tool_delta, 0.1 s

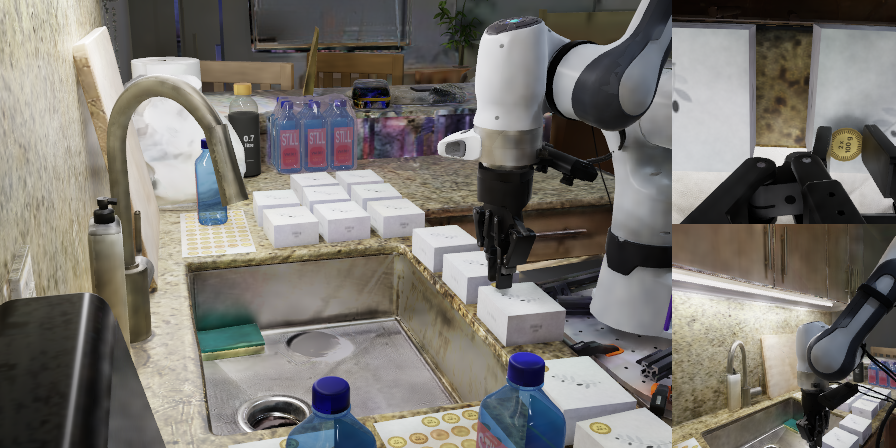R 229 394 938, 3 100 1, 26 0 -97, 18. Camera 459, 0 32 95, 100 0 0

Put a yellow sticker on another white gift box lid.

R493499502500499499490
